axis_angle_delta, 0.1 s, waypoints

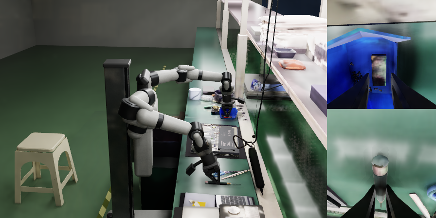R 373 -408 17, 39 -15 -91, 10 99 -12, 13. L 537 371 26, 9 0 -100, -15 -99 -1, 27. Base. Camera 158 -1741 832, -1 94 -34, 100 1 0

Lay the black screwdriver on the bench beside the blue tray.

right position: -0.1 0.0 0.0; rotation: 0.25 -0.10 -0.96 1.0; gripper: 0.5
left position: 0.0 0.0 0.0; rotation: 0.22 0.24 0.95 0.4; gripper: 2.8
base: 0.0 0.0 0.0
